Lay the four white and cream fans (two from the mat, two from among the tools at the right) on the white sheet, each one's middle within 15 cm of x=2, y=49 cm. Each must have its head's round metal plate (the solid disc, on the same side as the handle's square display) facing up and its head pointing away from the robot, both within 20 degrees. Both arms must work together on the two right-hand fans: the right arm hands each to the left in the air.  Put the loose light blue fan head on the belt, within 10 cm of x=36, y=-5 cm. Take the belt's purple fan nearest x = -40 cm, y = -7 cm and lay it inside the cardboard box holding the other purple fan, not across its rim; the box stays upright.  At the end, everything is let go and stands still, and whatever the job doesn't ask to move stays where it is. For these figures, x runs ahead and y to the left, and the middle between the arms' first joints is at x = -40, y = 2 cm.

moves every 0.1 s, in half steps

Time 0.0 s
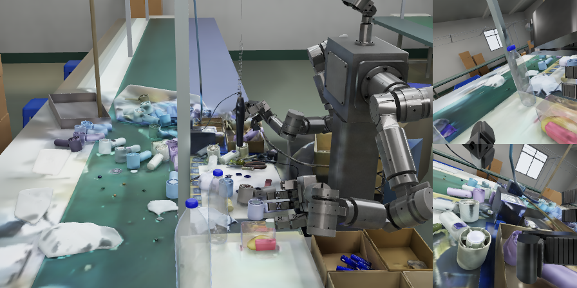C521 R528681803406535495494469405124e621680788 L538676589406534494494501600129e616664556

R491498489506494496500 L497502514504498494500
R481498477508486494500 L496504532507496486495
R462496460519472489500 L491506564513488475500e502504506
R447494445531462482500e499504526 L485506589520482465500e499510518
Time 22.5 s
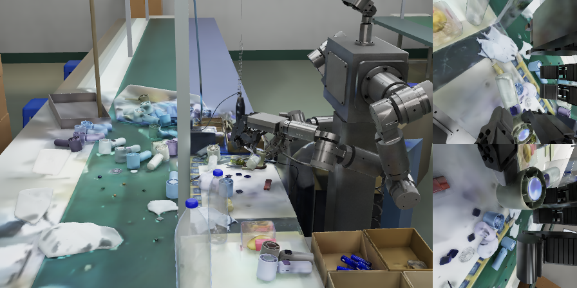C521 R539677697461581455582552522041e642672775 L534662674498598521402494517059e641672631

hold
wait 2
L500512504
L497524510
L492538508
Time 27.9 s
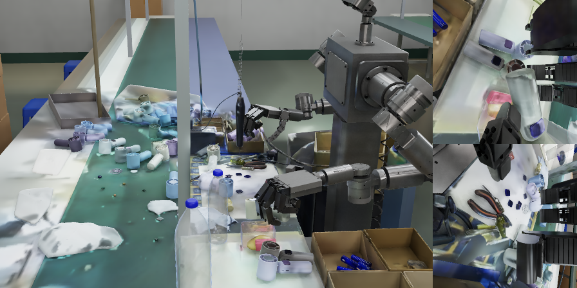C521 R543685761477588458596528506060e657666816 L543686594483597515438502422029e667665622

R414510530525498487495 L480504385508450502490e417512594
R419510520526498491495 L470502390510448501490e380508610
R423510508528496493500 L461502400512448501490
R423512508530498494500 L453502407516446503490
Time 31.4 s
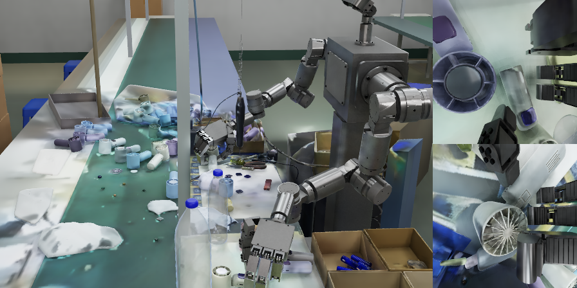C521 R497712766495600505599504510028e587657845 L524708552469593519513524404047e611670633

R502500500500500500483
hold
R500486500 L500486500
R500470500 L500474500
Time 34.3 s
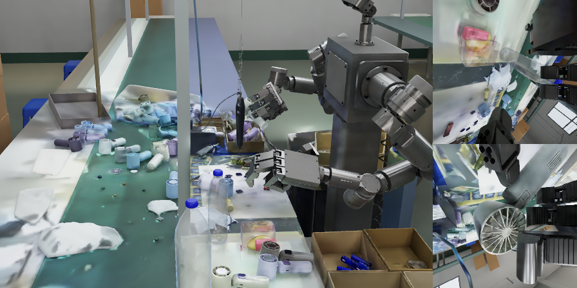C521 R541663764425562477528561574027e626662847 L540661616467562571409497459063e663665632

R561464451505464548490 L519450601501552528506
R553470439507464548490 L515450599503552528508
R546476428509466551490 L515448601503554528507
R538484420509468551490 L515446599503554528509
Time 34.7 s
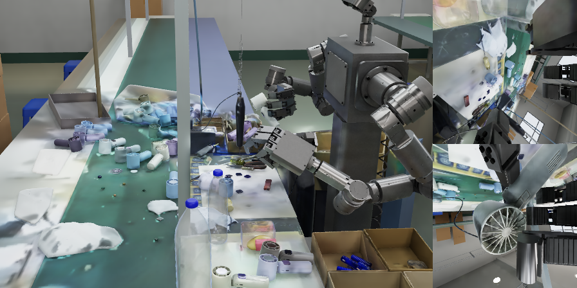C521 R552657749415533458484559579027e617665844 L543651639486555582402478498073e657672617

R532488418509470551490 L515448599505552528507
R527492415511470553490 L515448599505552528500
R519494415511470553490 L513446599507554526500
R512492417511470555490 L513448597507552526500
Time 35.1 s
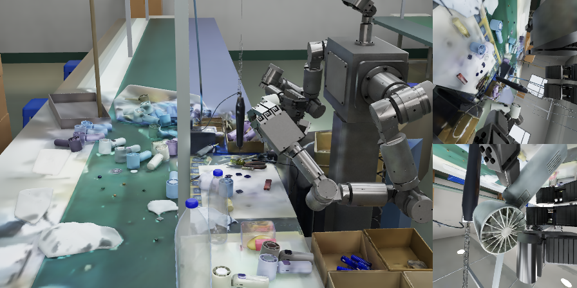C521 R557654731420504440445538575027e599667837 L546639660510550586416458534077e638678609

R508492420511470555490 L515446599507552528500
R504490426511468555490e394478452 L513446599509552528500
R504492428511468555490e396468450 L515446601511552527500
R501492436509468555490 L519464593507542520500
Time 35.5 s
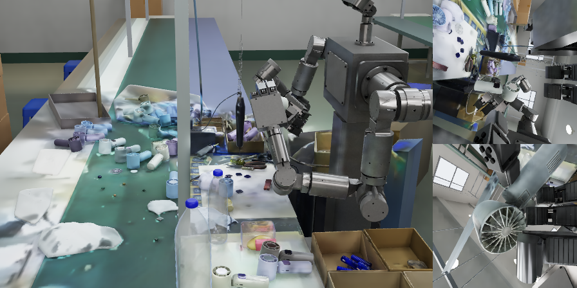C521 R559653715441480422420504559027e578663826 L549629682533549581443442558077e613676613

R499488440509468555490 L522480583505532516500
R497490452509474549490 L519494557503518510500
R496490462508478542490 L514504533502506504500
R497494476507486526490 L507504514
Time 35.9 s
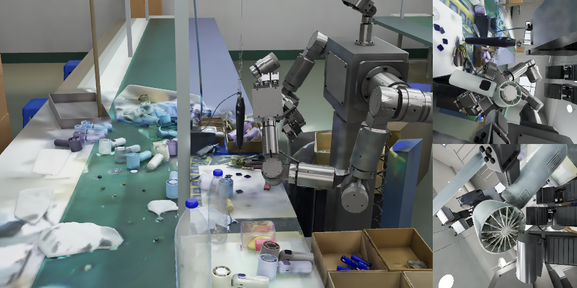C521 R558651705466469411414473543027e564655815 L553628693539550578455437563077e605672618

R499496486503492516490 L502502502
R498498494502496508490
hold
hold
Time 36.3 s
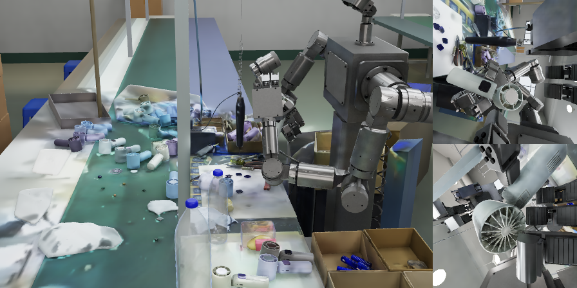C521 R558650704470468410414468540027e562653813 L553628693539550578455437563077e605672619

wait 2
L499506512498504498500
L499514526494508498500
L510522535496504498500
L522524539
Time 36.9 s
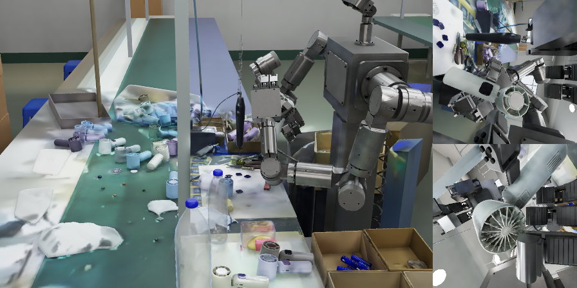C521 R558650704470468410414468540027e562653813 L554631699541551576455439565077e604671621

L524522537
L520518531
L515512521
L509508515
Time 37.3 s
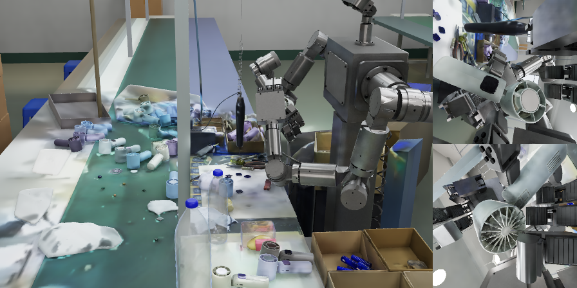C521 R558650704470468410414468540027e562653813 L558635705542551575455439566077e607671624

L504504508
hold
L500498500500500502460
L500498498500500502460
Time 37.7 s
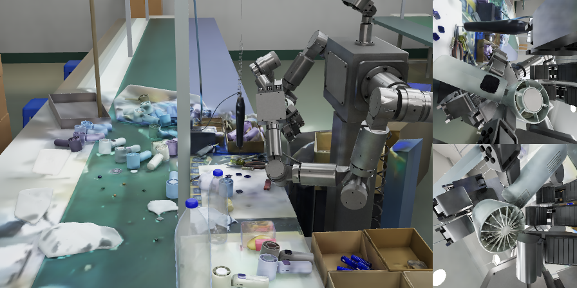C521 R558650704470468410414468540026e562653813 L558636706542551575455439566041e608671624

L500500500500500500467
L500500500500500500467
L500500500500500500471
L500500500500500500471
L500500500500500500471
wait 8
R500498500500500500535
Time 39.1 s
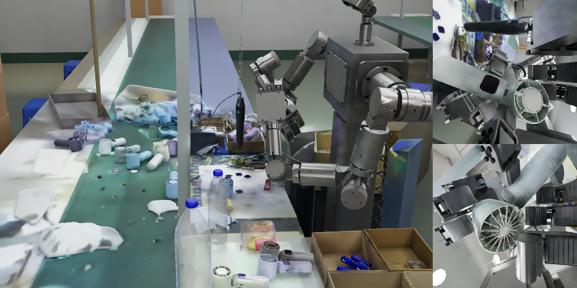C521 R558650704470468410414467540026e562653813 L558636706542551576455439566040e608671624

R502498500500500500535
R500500500500500500526
hold
hold
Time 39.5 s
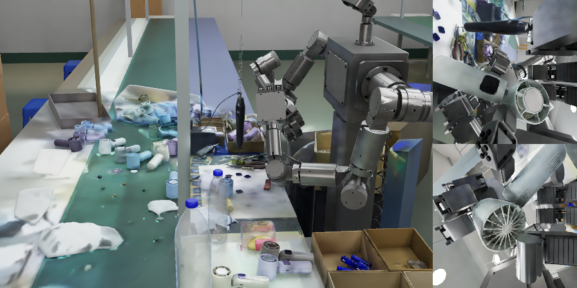C521 R558650704470468410414467540048e562653814 L558636706541551575455439566041e608671624

hold
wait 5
R513512521498500500500 L491492483
R524524541496500498500 L484486469
R516514529477508481500 L471490438490484497490
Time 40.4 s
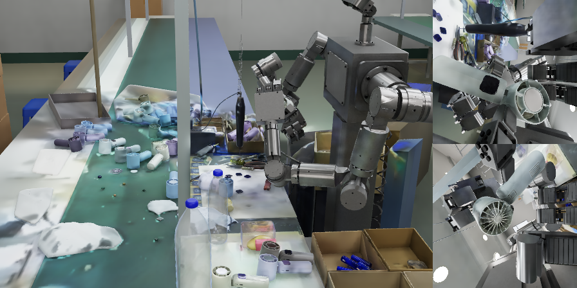C521 R561652709468465412414472542048e567657818 L556634701541551575454440566041e608672621

R508500508458514466500 L463494410484472493490
R497490486452514457500 L459506396480460491490
R488482469452512453500 L462522392476454491490
R482478463454510452500 L464526390477452489490
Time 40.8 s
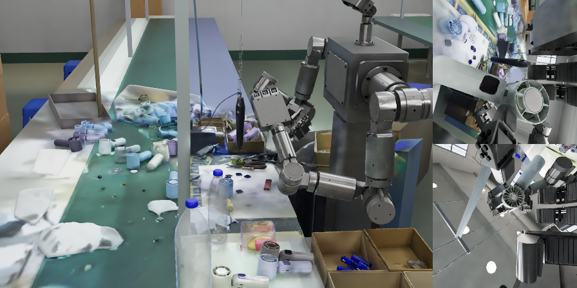C521 R560649705448449431416515553048e585670816 L548635678522561576432453557041e620678607

R482474463455508450500 L464528390477452489490
R476476461457506448506 L466530388477452489490
R472478458461506446506 L468532386479450489490
R466478458463506444507 L468534384481450489490
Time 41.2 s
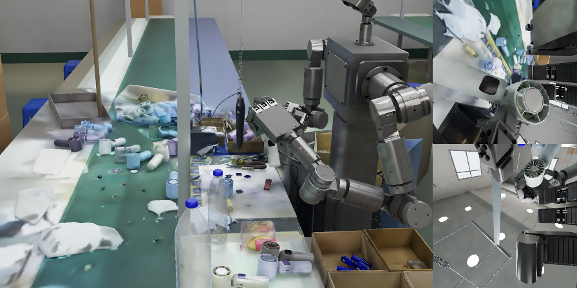C521 R554644697425456450434561545054e596677801 L541641653500572569412467534041e635679595

R462482460465508444505 L468534382481452489490
R454486464469512442506 L472536382483452489490
R446494467473514440505 L472536382485452489490
R439500473479518441507 L474536382485454489490
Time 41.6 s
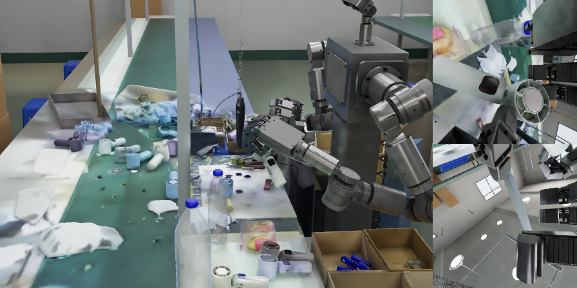C521 R543642689407484466472590533061e607678785 L534648628484581557403478504041e647677590

R435508479485522439505 L474538382485454489490
R433522486491528439506 L474540382487454489490e528496509
R430530492495530442505 L472538384487454489490e517498513
R432540498499528444507e540490466 L472538388489456487490
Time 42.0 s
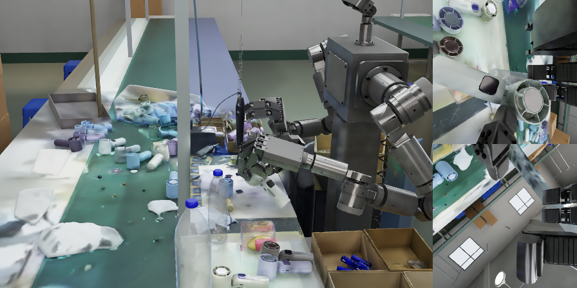C521 R528648686404526486521594527068e619676774 L529657603475588541405485472041e652677591

R436544503501526444506e526490471 L472540390487456487490
R443556509505520446505 L466542392485456485490
R451562513509516450500 L464542394487456483490
R465560516510508456500 L457544400487458483490
